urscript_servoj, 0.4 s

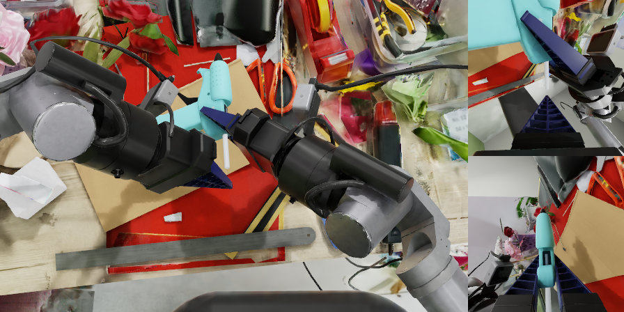R joints -9 -26 32 -110 -48 31 -29, 377 36 122, 59 70 -41, -27 -31 -91, 26. L joints -64 63 -73 -108 116 45 42, 272 13 162, -16 -69 -71, 23 -72 65, 0. Camera 170 4 1009, 16 0 -99, -1 -100 0
servoj([-0.1593, -0.4514, 0.5548, -1.9114, -0.8428, 0.5444, -0.4998]) # right
rq_move(190) # right
servoj([-1.1157, 1.1030, -1.2789, -1.8849, 2.0243, 0.7770, 0.7396]) # left
rq_move(255) # left

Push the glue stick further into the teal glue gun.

rq_move(241) # right
servoj([-1.1184, 1.0671, -1.2943, -1.8593, 2.0056, 0.7634, 0.7289]) # left
